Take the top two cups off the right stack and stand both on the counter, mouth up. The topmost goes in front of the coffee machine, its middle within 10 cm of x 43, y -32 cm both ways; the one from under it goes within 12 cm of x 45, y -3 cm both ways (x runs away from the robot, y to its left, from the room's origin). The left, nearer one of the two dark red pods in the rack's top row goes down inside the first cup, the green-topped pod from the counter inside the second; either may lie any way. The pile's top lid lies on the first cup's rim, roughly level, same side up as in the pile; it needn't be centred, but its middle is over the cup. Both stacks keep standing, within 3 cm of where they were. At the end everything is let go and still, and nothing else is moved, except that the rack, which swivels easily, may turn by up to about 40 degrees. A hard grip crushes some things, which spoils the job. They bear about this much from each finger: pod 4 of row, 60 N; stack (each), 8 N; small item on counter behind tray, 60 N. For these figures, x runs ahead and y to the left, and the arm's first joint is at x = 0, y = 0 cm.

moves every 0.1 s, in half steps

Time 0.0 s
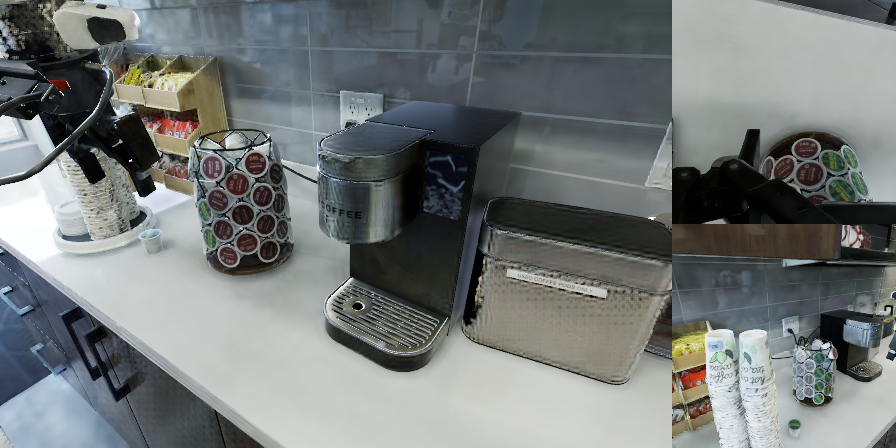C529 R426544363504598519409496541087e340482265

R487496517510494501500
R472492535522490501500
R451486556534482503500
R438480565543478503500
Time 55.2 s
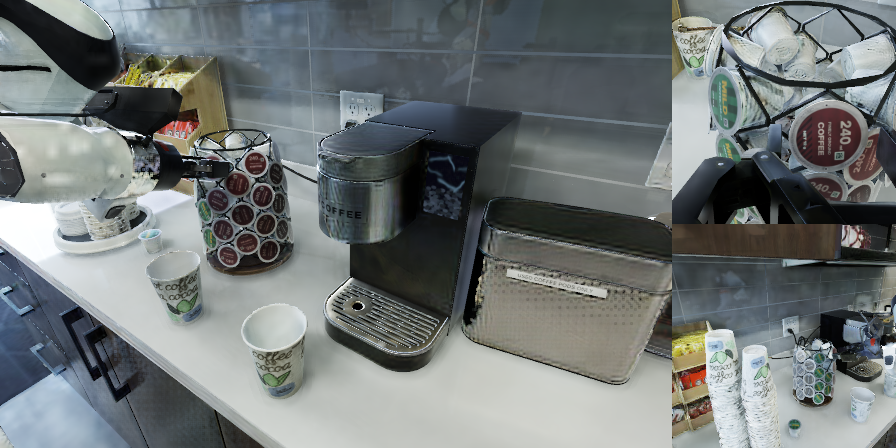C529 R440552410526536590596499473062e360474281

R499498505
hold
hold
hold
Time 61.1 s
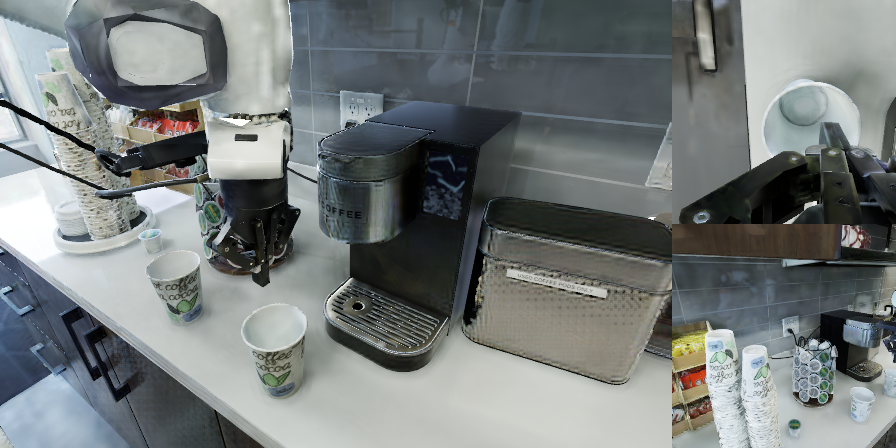C529 R471570347493600503560501580000e371474293

R524506474493486483500
R520502479495488487500
R517498481498492489500
R516494484499494491500
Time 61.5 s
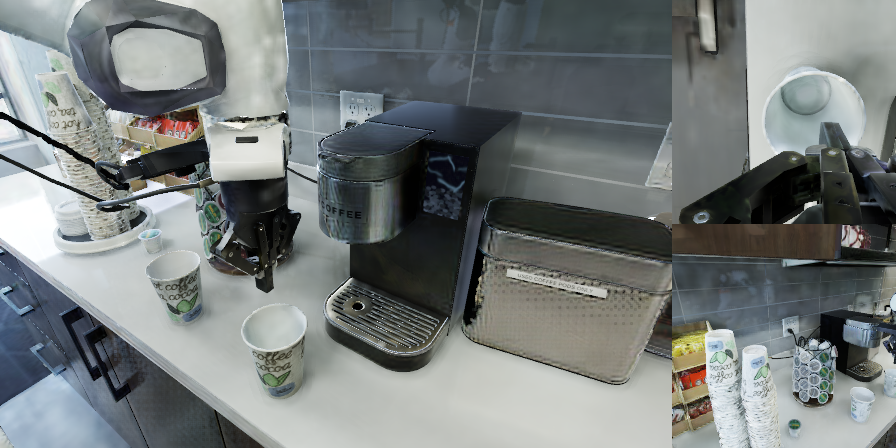C529 R473571346497600500557502582000e371474293

R514492485500496493500
R513492483500496493500
R513492483500496493500
R510494485501496495500
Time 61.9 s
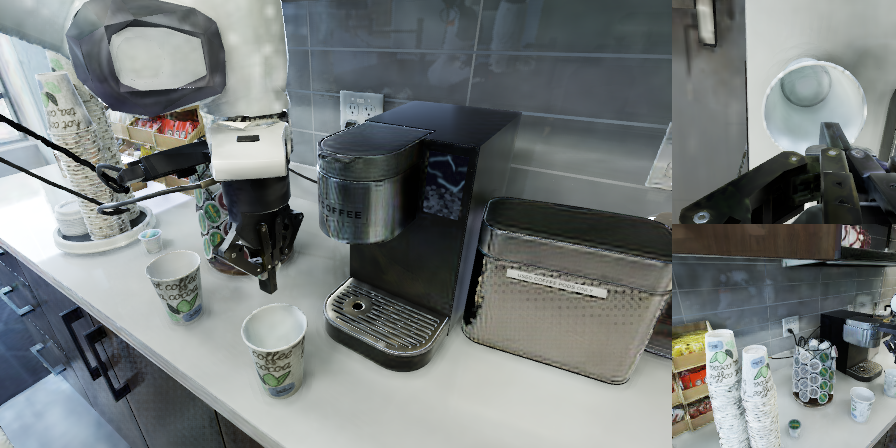C529 R474571344499600499557502582000e371474293

R504494491
R500496496
hold
hold
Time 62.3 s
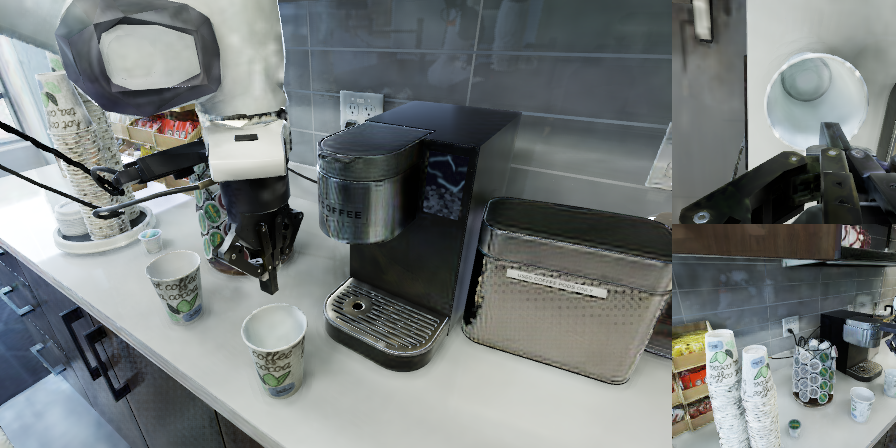C529 R474570343500600500556500583000e370474292

hold
hold
hold
hold
R493490511509508504540
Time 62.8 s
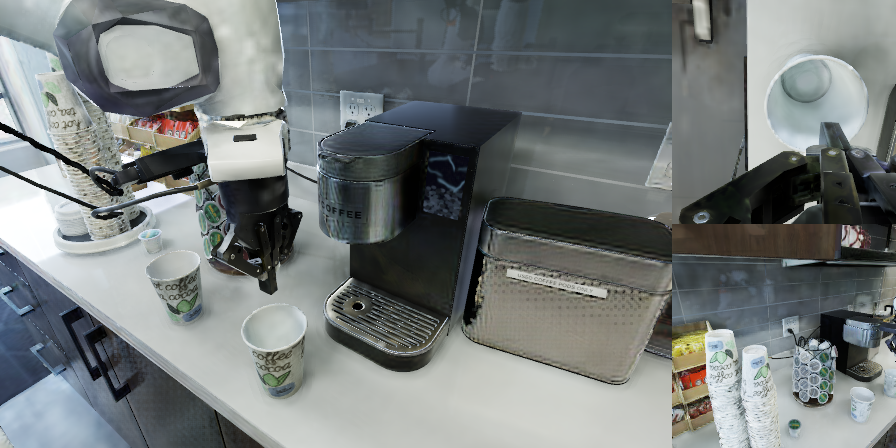C529 R474570343500600500556500583001e370474291

R485480522518514511540
R473466537530522515540
R465456543537528520540
R460448546539532524540
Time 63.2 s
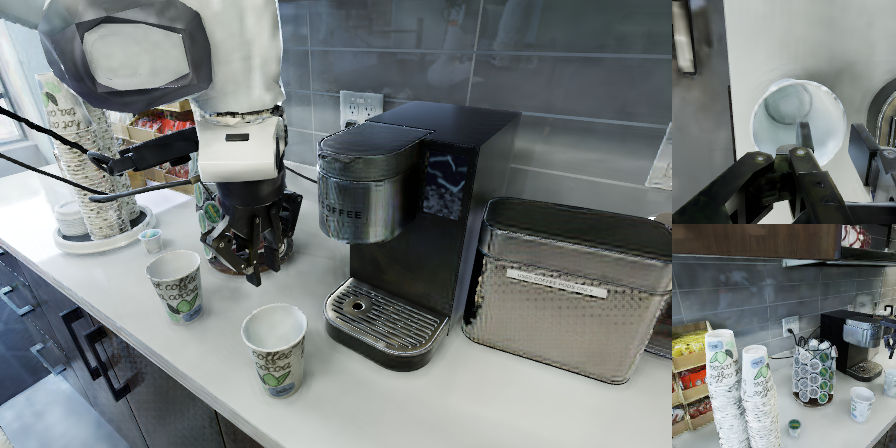C529 R472567349496599513562492578034e368474289

R454444548541534527540
R452444549542536529540
R451446551542534529539
R448450553540534530530
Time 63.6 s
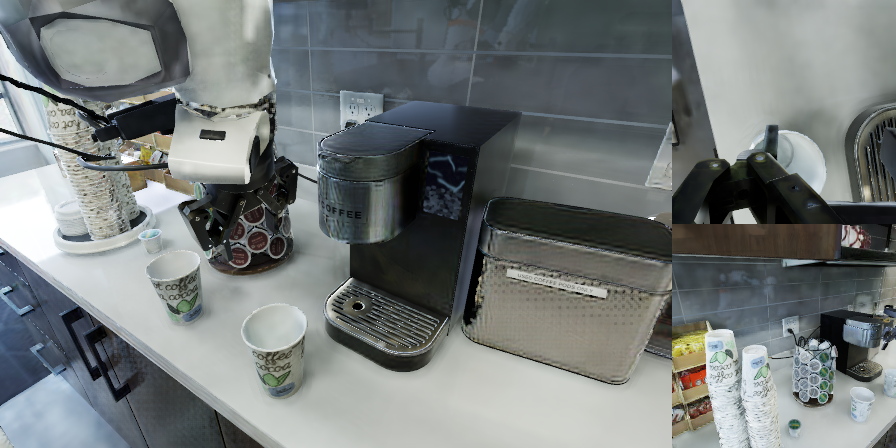C529 R467559355490593535575484564071e366474284

R447452556540534530521
R444456560543534531512
R448460562543534531500
R453464566544534528500
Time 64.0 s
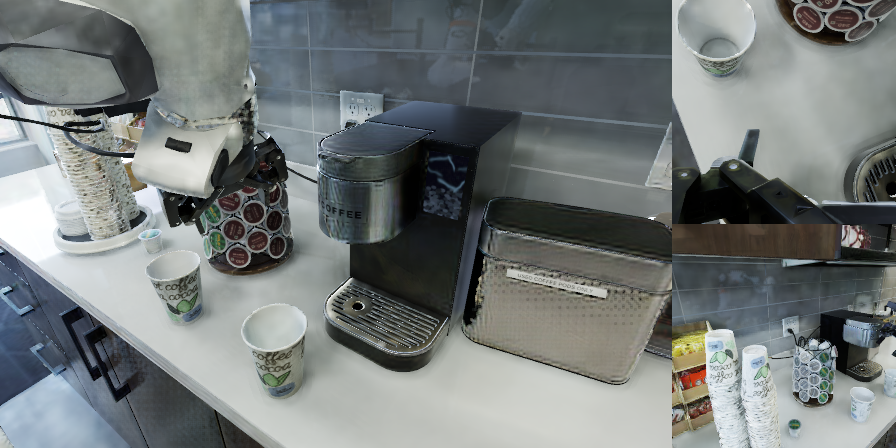C529 R460553363486583554586483549088e362475278

R456468572544534528500
R454474577544534528500
R455478579544534528500
R455480579545534530500
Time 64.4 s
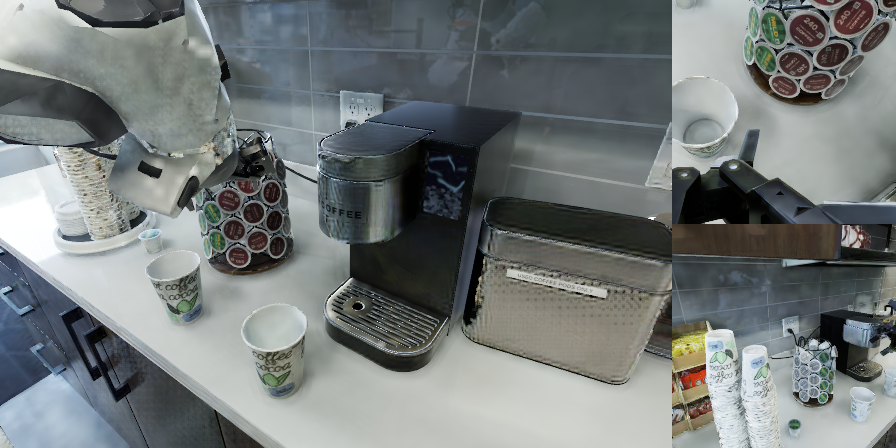C529 R455550374488568572593483531088e360476273

R455480579545534530500
R459480572542532529500
R463482563536528526500
R470482552531524521500
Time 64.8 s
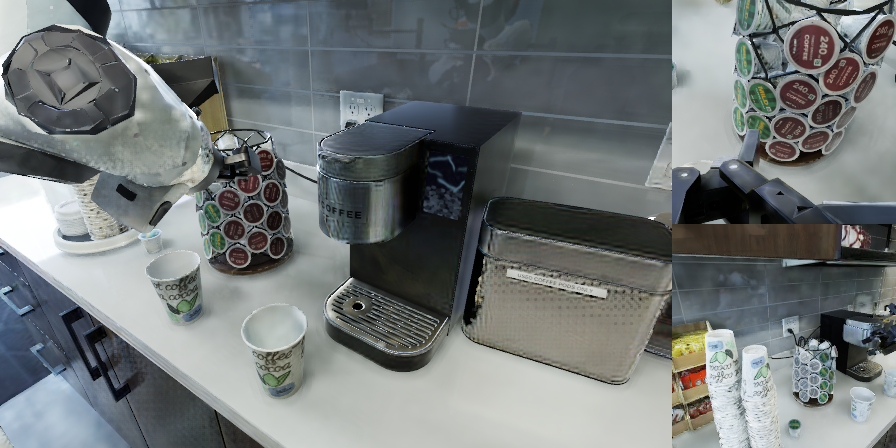C529 R449549385493552585598490514088e359478268

R481484534523516517500
R485486530521514513500
R488486528519512512500
R490488527518512511500
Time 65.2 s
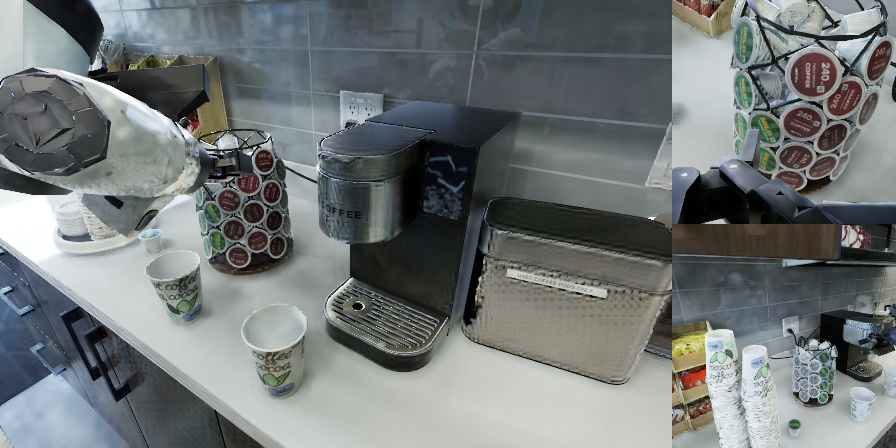C529 R447548389496544590600494507088e360479265

R492490526516510512500
R492490526515510510500
R493490525515510510500
R492490523515510510500
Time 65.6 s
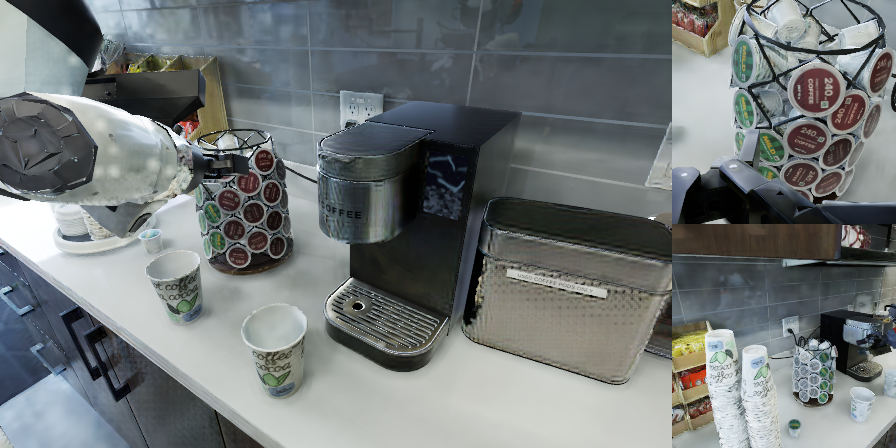C529 R445547392499539592600497502088e361480263

R495490519514508508500
R498492513511504507500
R501492509507502505500e508500498
R504492507506502506500e507500500
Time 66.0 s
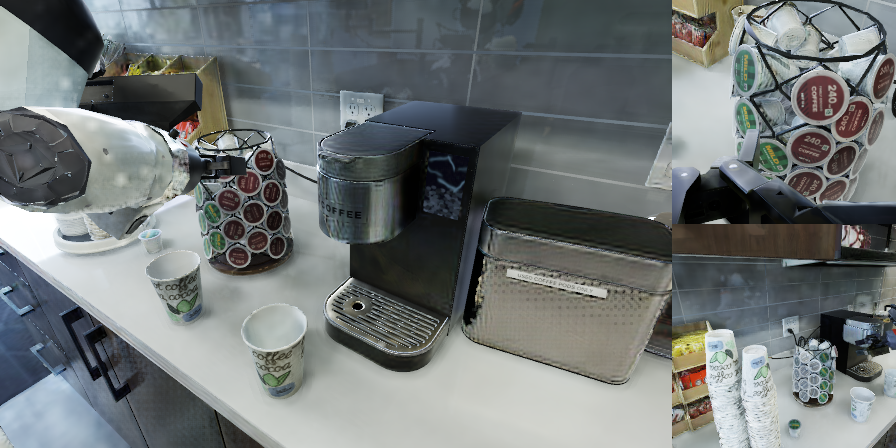C529 R444547393500537593600498501088e361480263

R504492507506502506500
R504492507506502506500
R503494505505502504500
R503494505
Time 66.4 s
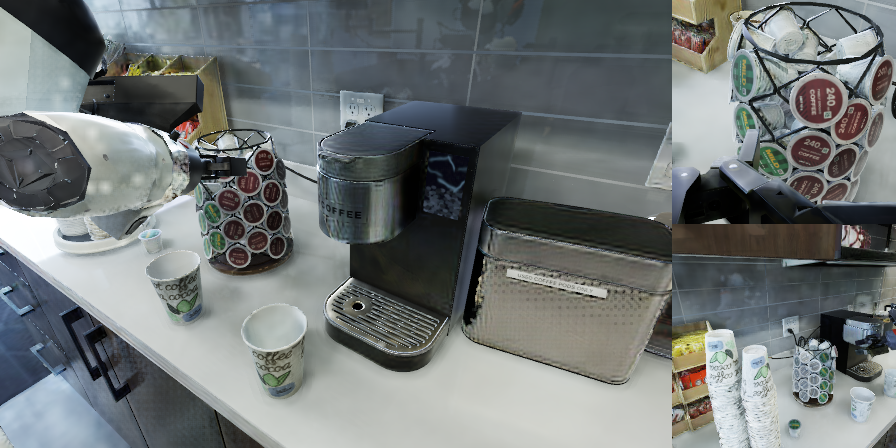C529 R445547393501535594600500500088e362480263

R502494503
R502496503
R504496502
R504496502
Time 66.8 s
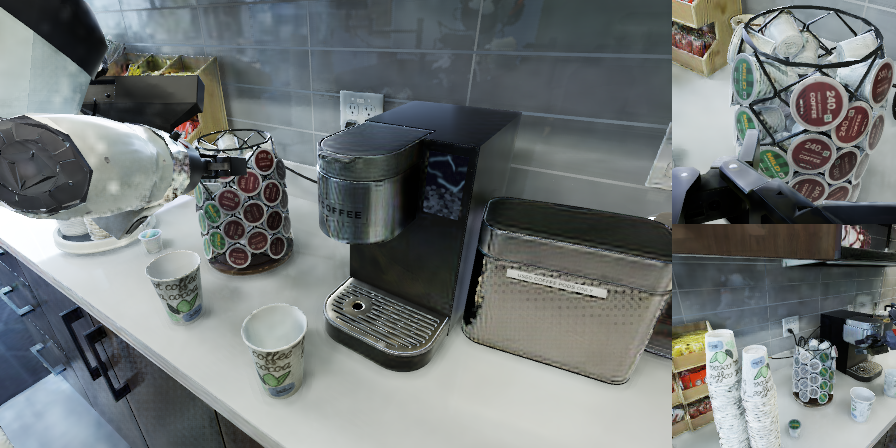C529 R445546393500534594600500500088e362480262

hold
hold
hold
hold
hold
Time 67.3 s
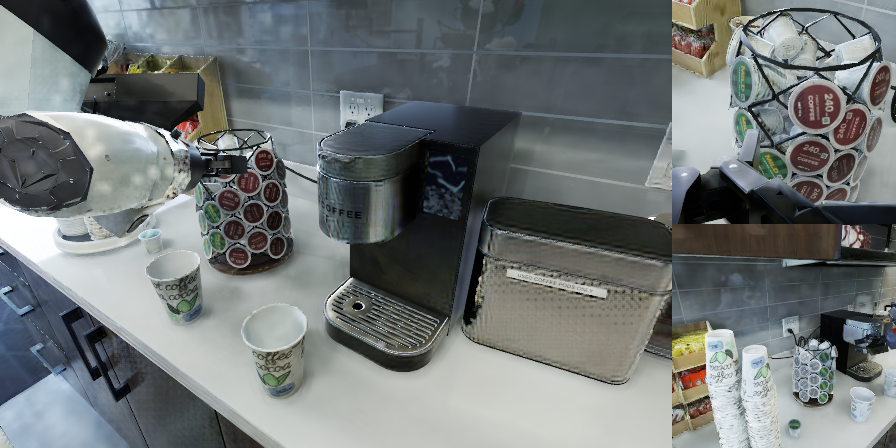C529 R445546394501534594600500500088e362480263

R500510523498500501475
R501520546498502501475
R503528561497502499477
R506534563495504499487
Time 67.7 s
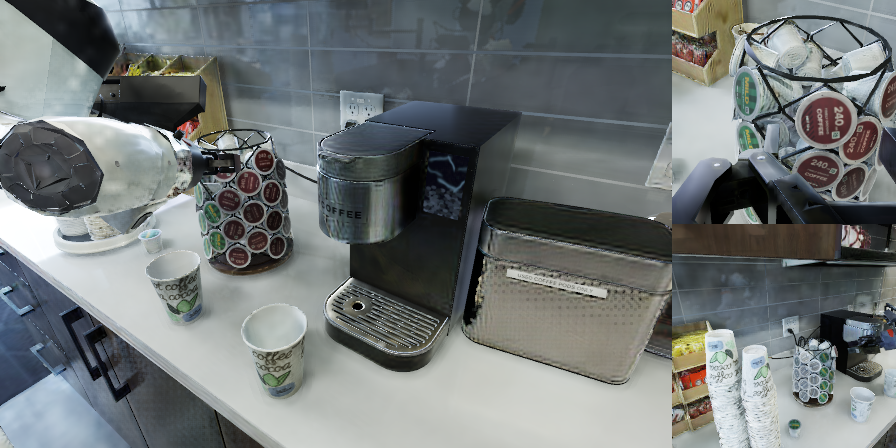C529 R443547399500532595600501500064e365479266

R511534556495504499500
R514524536495504499500
R516520528495504499500
R515516522495504499500
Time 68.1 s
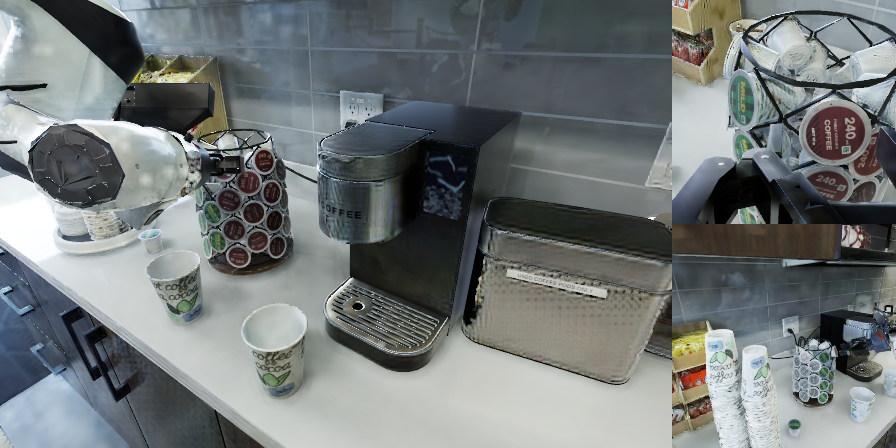C529 R443550406500533594600501499062e369477272

R514514520496504498500
R511516519496504498500
R511516519496504498500
R510516517495504499500
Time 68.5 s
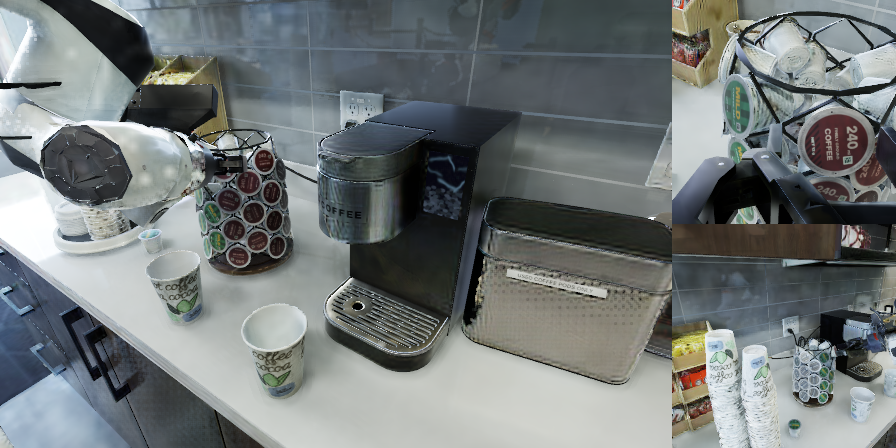C529 R444551409501533594600501499062e370476276

R510516517495504499500
R510514513495504499500
R509512508
R509510504
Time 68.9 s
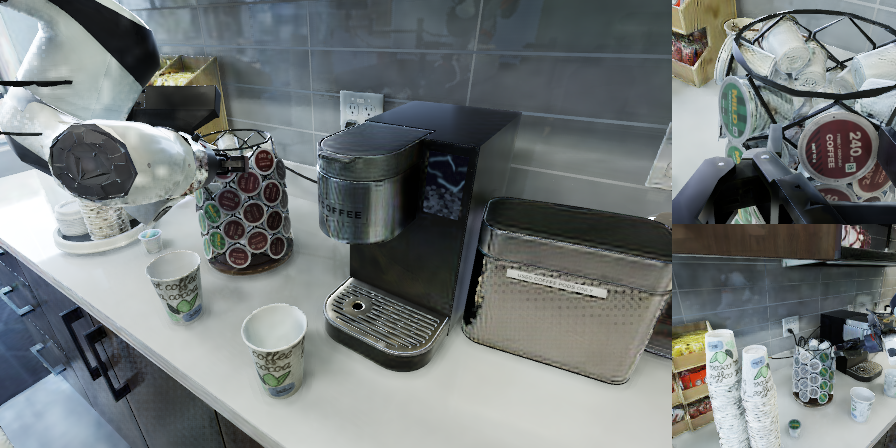C529 R444551411501534594600500498062e370476278

R509508499
R508508498
R506508499
R504506500
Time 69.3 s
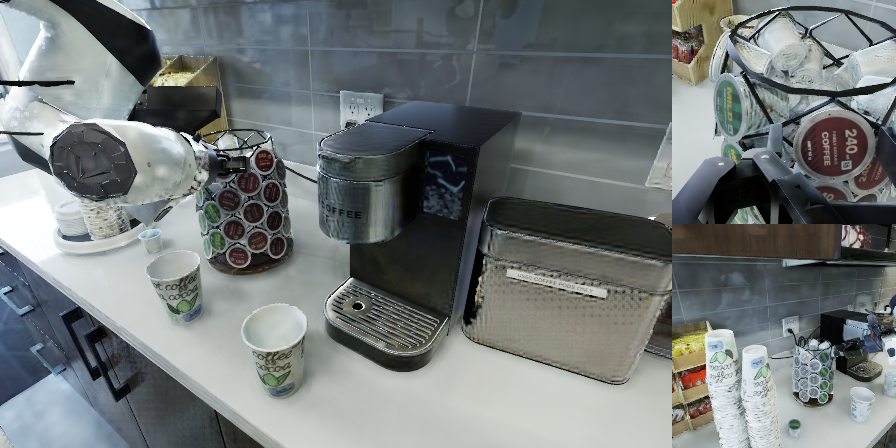C529 R445552411502535594600500497062e371476279

R503504501
hold
hold
hold
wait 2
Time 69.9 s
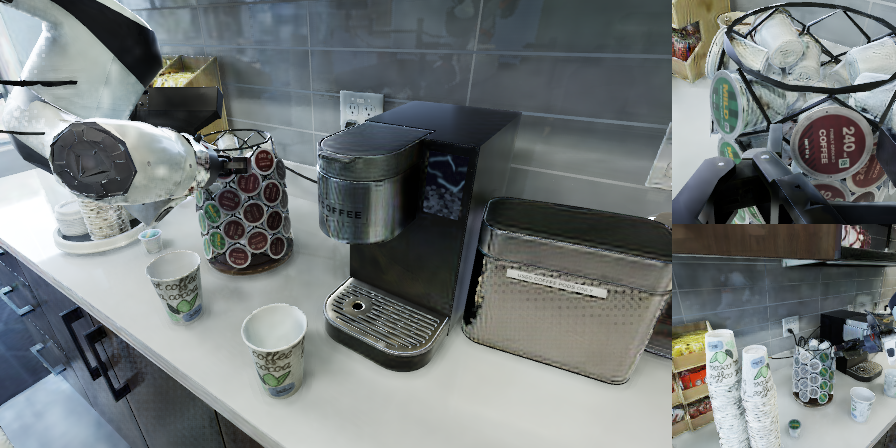C529 R445553411503536593600500497062e371475279

R498500501500500500460
R498500501500500500460
R498500501500500500460
R498500501500500500460
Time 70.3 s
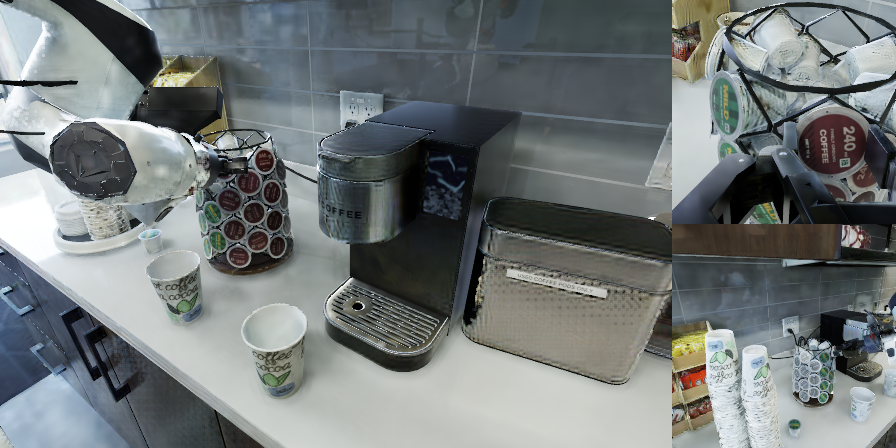C529 R445553411503536593600500497046e371475279

R498500501500500500460
R498500501500500500460
R498500501500500500460
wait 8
R498492480
R497486463
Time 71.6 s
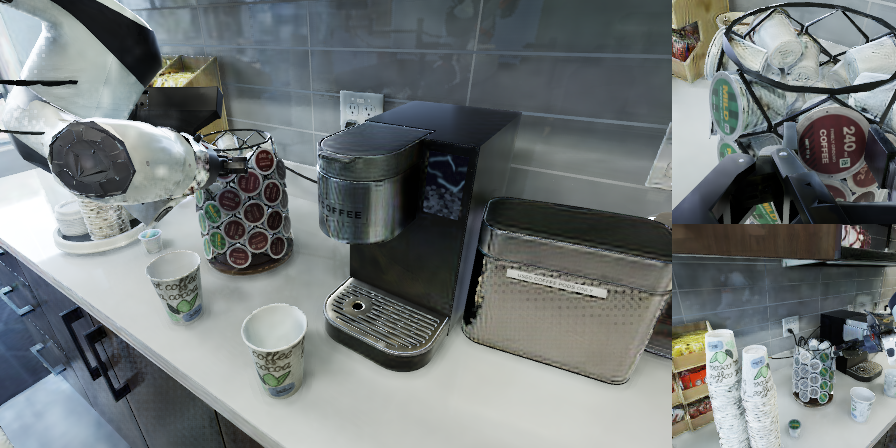C529 R445552411503536593600499497046e370476279

R496478445
R495474427
R492470417
R489468412
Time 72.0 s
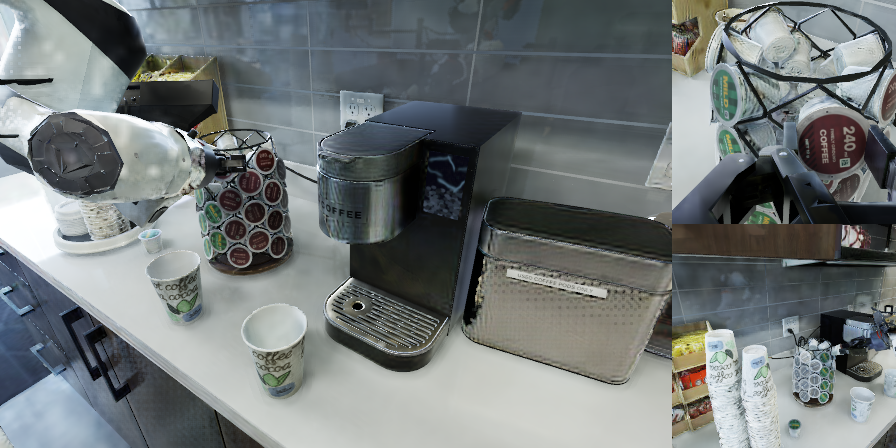C529 R447550404504537593600498497046e367477273

R493476405494490501490
R498486397487482501490
R508498398478472499490
R514510400471466498490
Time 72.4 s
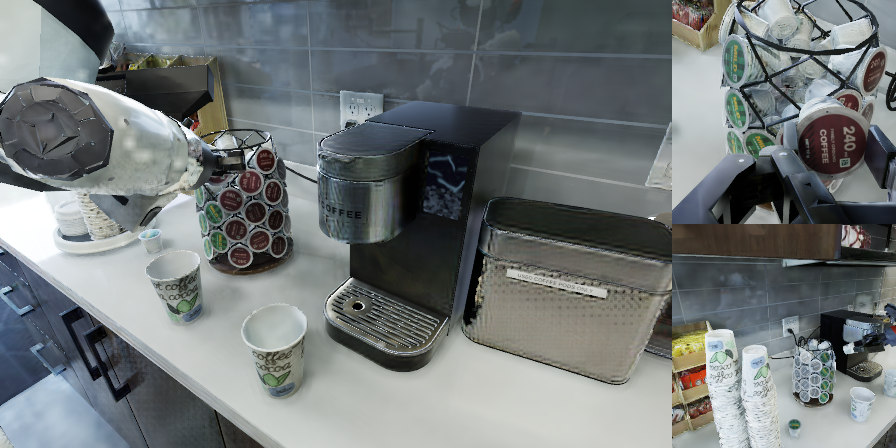C529 R448547391497544590600494506046e362479266

R524518405464464498490
R533522409461462497490
R540528410457462497490
R545534410454462496490
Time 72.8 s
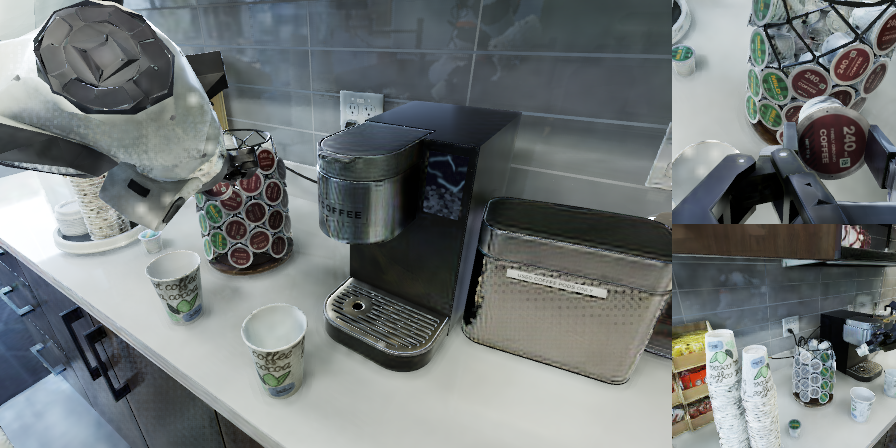C529 R452548378483558580596491527046e362477270

R547536409453464495490
R548536408453464495490
R548536408453462490490
R547538406454462488490
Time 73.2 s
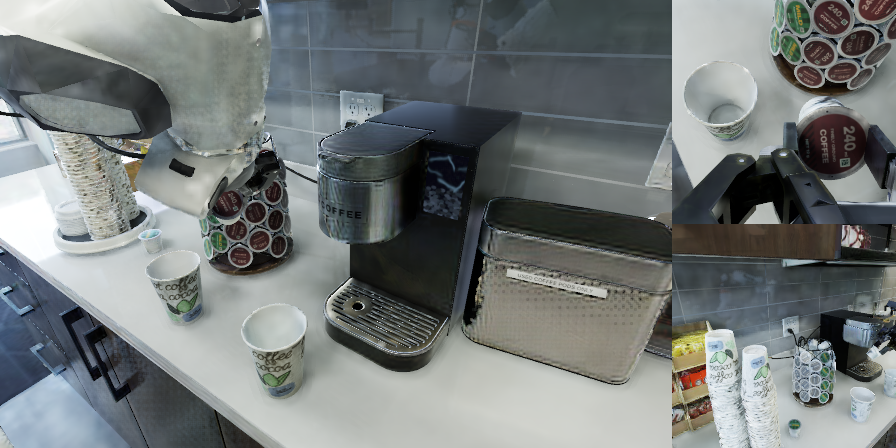C529 R458552368475574562589492545046e367475279

R548540410453464486490
R545540414453464483490
R543542418454466480490
R540542421455468478490
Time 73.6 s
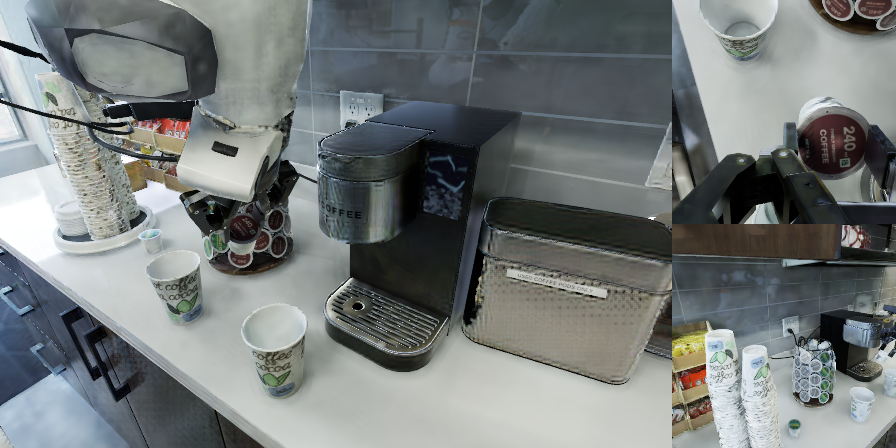C529 R464558359476588541579493561046e371474287

R536542426457468474490
R534540432459470473490
R527528447470480480490
R525528451473482481490
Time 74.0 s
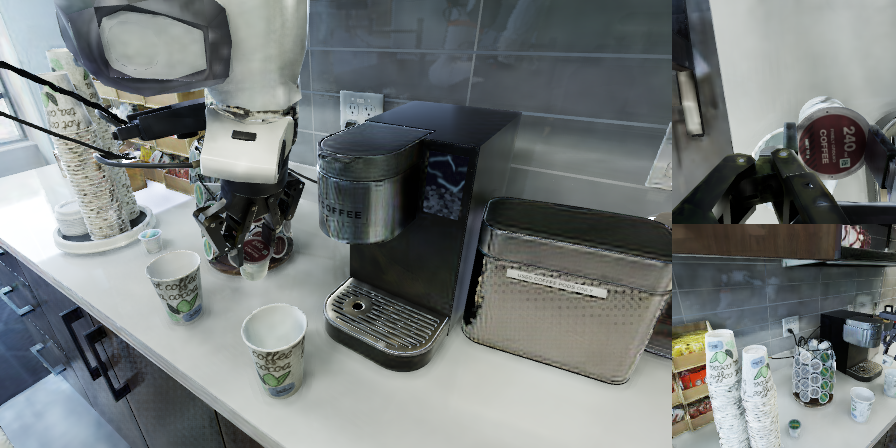C529 R468563353483596522569496572046e372474290

R524528449475482480490
R523530448475482480490
R515524454482488485490
R512522456484490488490
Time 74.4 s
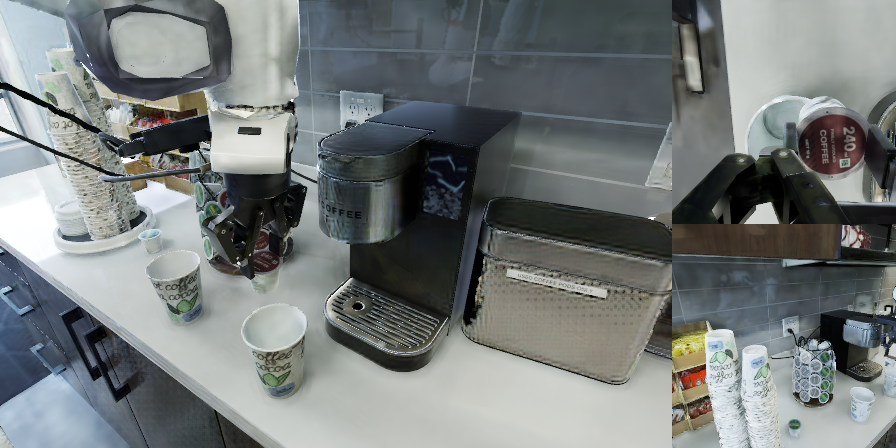C529 R472566351491599512562497578046e372474291

R511520455485492490490
R511520455484490488490
R511520455484490488490
R509520456486490487490
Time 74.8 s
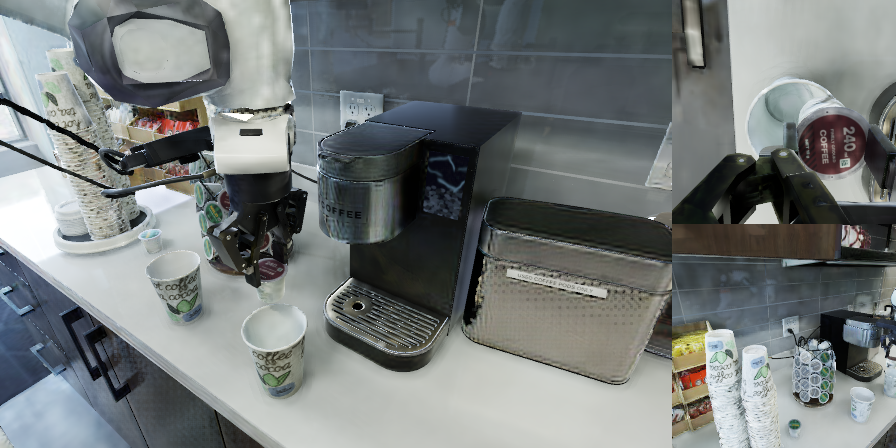C529 R473569349496600505558498581046e372474292

R509518456487492489490
R506514458489494493490
R501510462493498495490
R501506465494500497490
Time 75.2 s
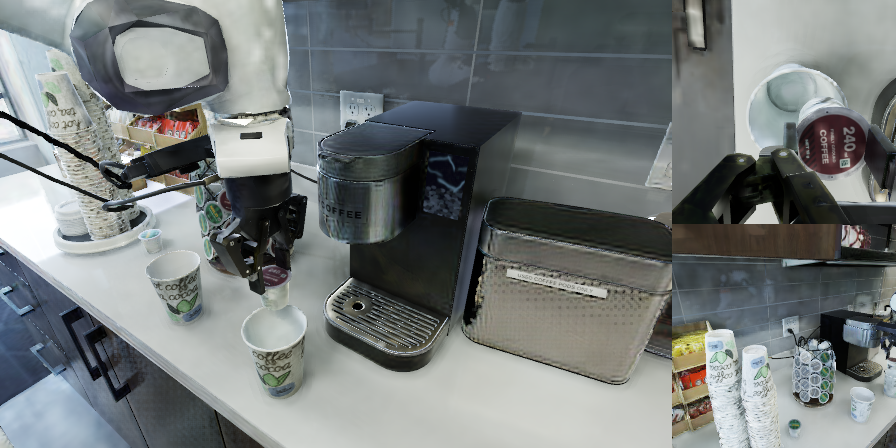C529 R474570348499600502556499583046e372474292

R499504466
R499502466
R499502466
R497502471
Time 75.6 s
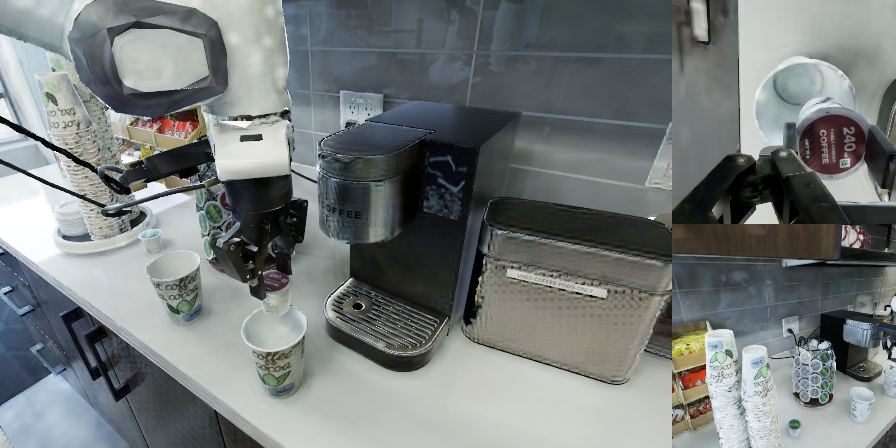C529 R475571345500600500555500583046e371474292

R494500482
R496498493
R496498500
hold
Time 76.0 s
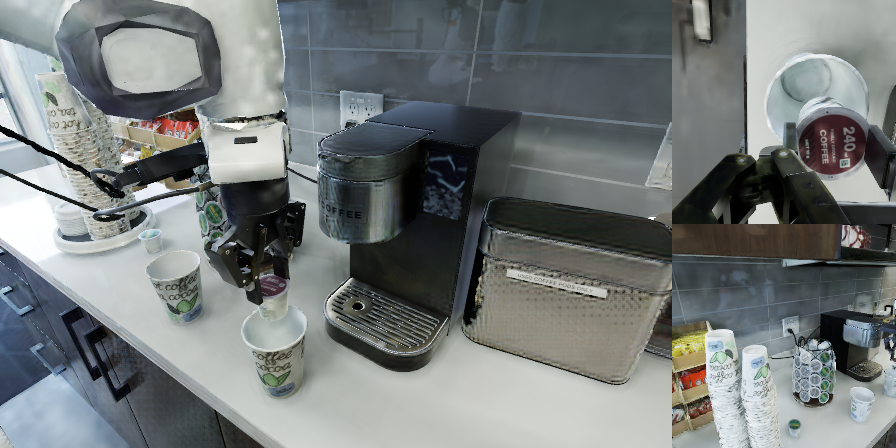C529 R474571343500600500556500583046e371474290

hold
hold
hold
hold
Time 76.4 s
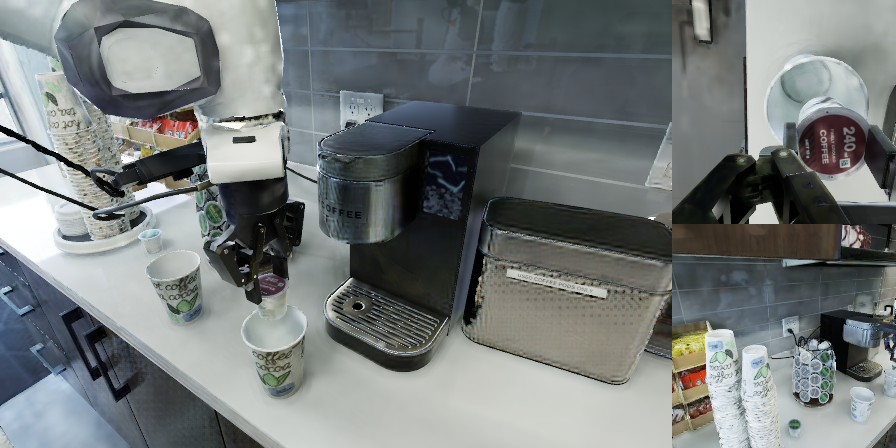C529 R474570344500600500556500583046e370474290

hold
R502522499
R502544499
R503558498
R505562497
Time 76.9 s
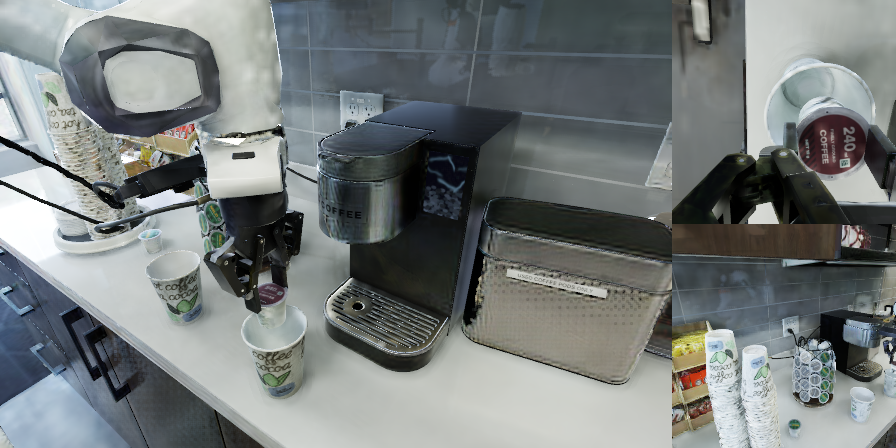C529 R473575344500600500556500583046e371474291

R507556496
R508540498
R506532499
R507526500
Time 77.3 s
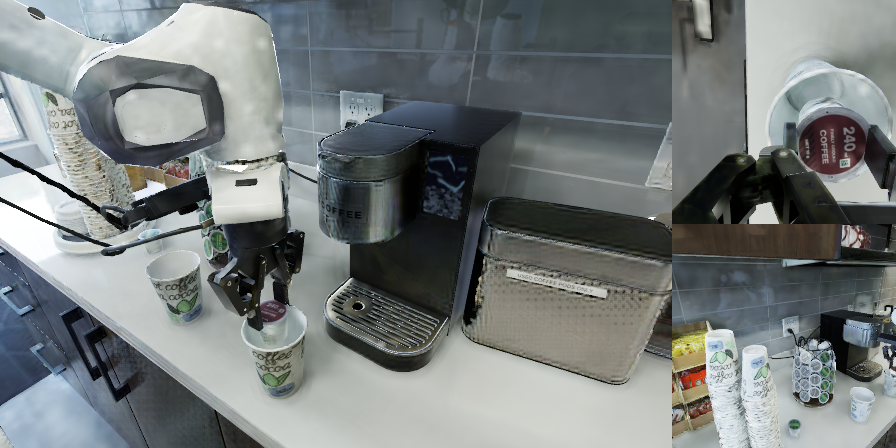C529 R473581343501600498556501583046e372474293

R505526501
R505526501
R505526501
R506526503
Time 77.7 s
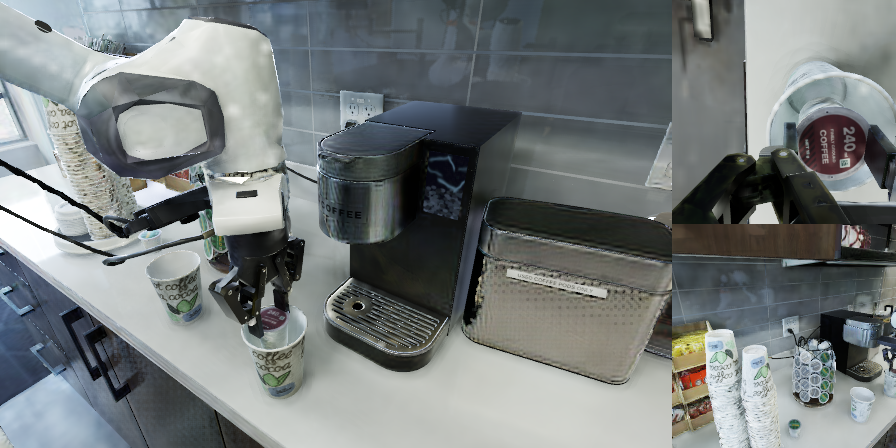C529 R473584343501600498556501583046e373474294

R506524503
R506518503
R506512503
R506508503505496501490
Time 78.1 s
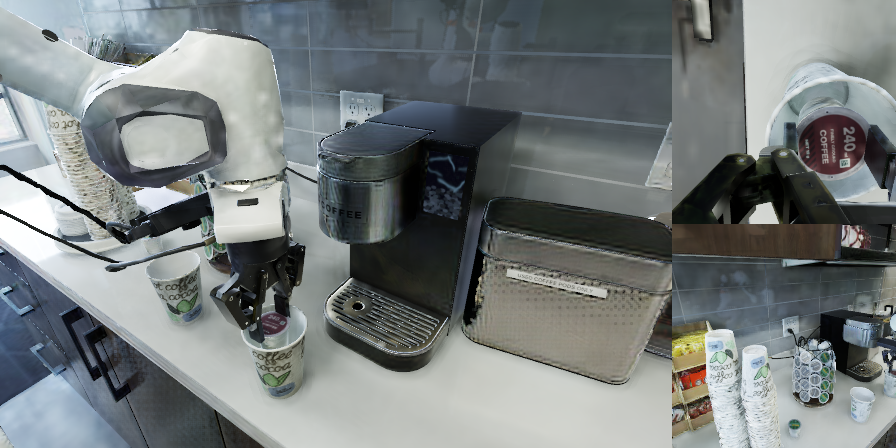C529 R473586343501600498557501582046e373474295

R506506503505496501490
R505504501
R504504502
R502502503
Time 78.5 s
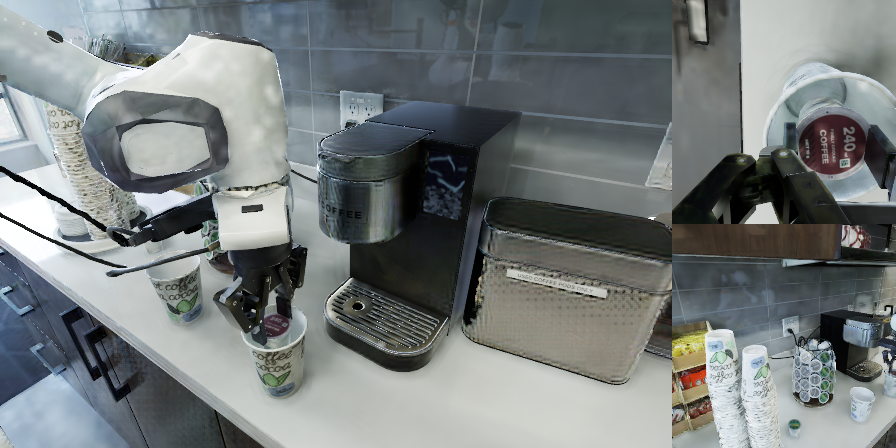C529 R474587343500600500556500583046e374474295

hold
hold
hold
hold
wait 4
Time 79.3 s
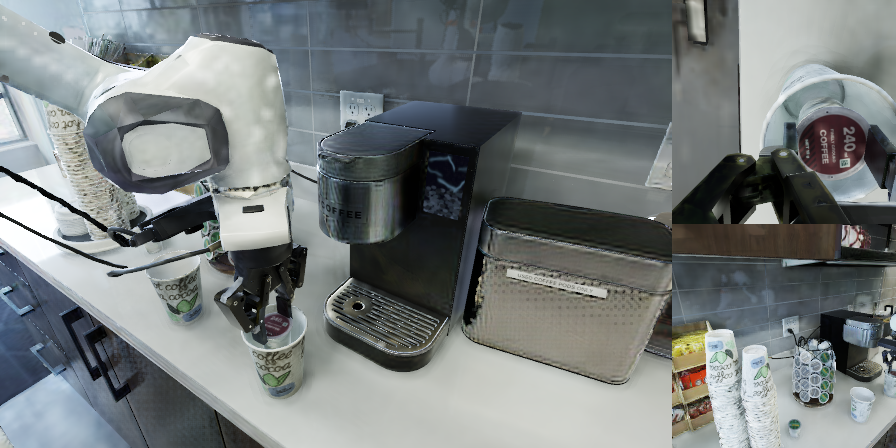C529 R474587343500600500555500583046e374474296

R502498499500500500514
R500498500498500501505
R500500500498500501505
hold
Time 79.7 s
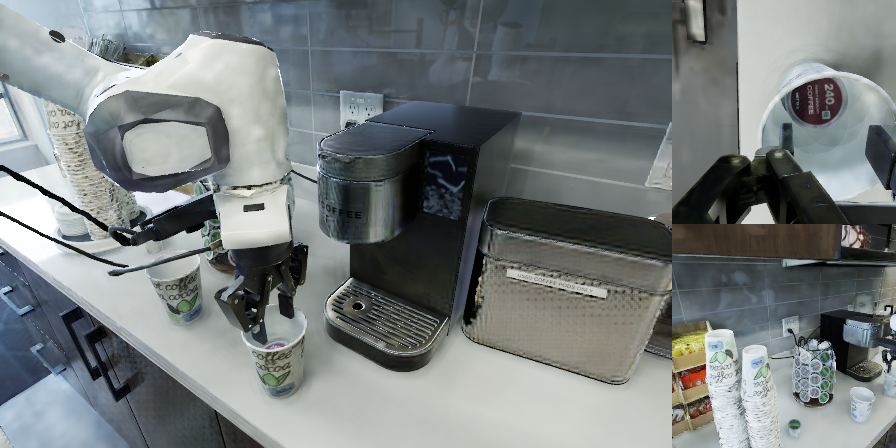C529 R474587343501600500555499583050e374474296

hold
hold
hold
hold
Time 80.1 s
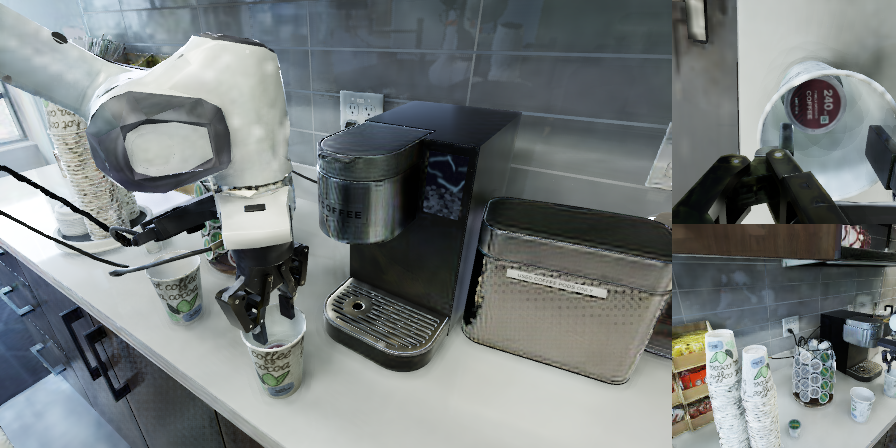C529 R474587343501600500555500583050e374474296

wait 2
R492464502
R488432507503500501500
R469426527505500497500
R449434543509500495500
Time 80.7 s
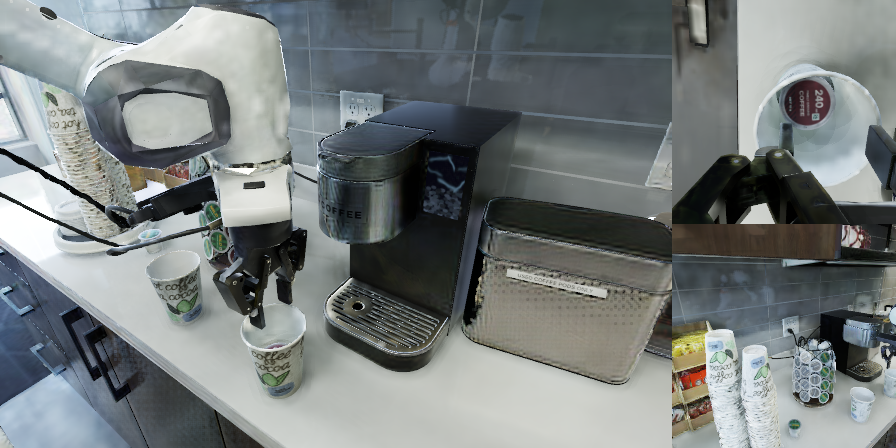C529 R473580346500600501555499584050e373474294

R429450553508500493500
R437468539506502494500
R431482537506502494500
R428488539508502493500
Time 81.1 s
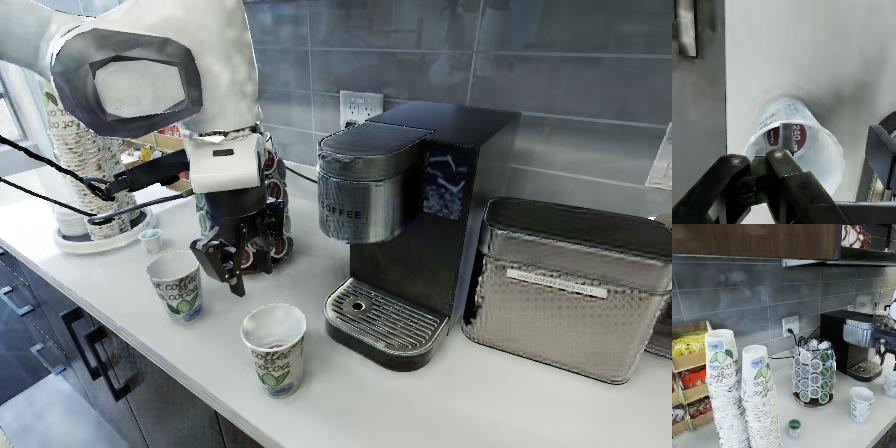C529 R465575354501600505554496584050e369474288

R420490546508500493500
R434492538508500493500
R436494541508502491500
R435496544510502490500
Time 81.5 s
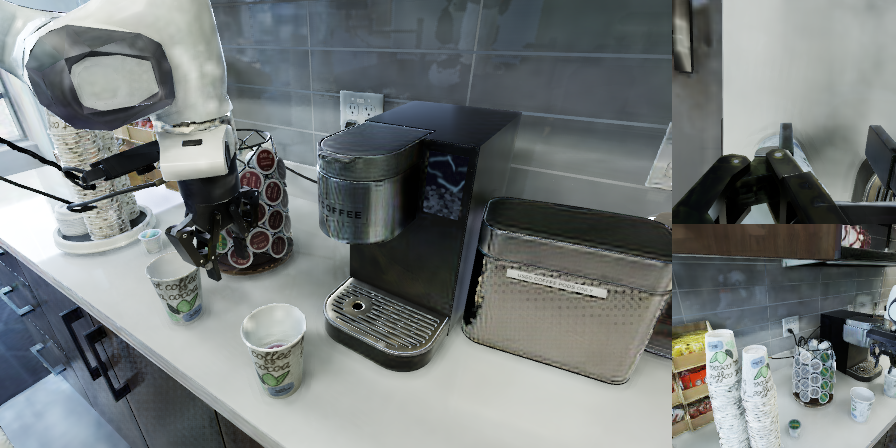C529 R456574362501600507553494585050e366474284

R429496553512502489500
R442498543510502490500
R438498545512502489500
R437498548512502489500
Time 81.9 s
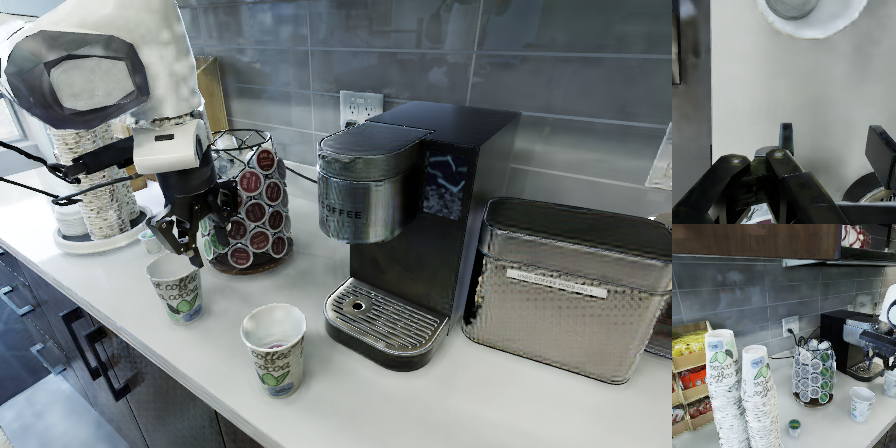C529 R447573370503599511552489585050e363474281

R428498555512502489500
R442498543510502490500
R439498547511502491500
R438498549513502490500
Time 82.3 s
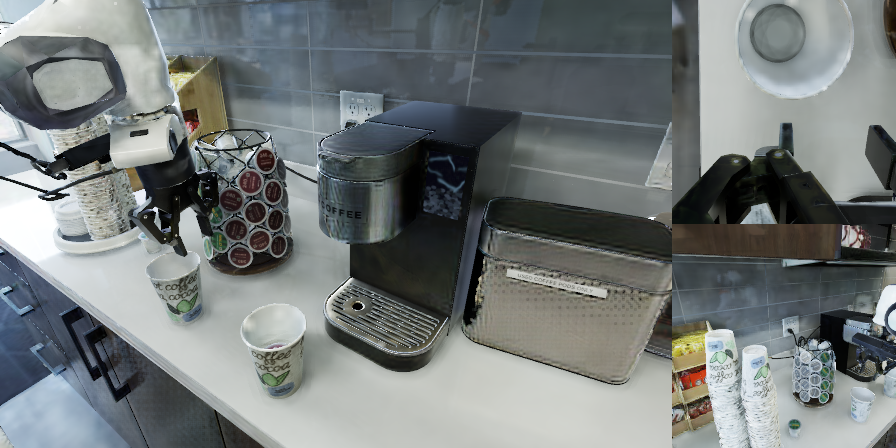C529 R438573377505599514551486585050e361475280

R429496557514502492500
R441498546512502493500
R437498548513502495500
R435498551513502495500
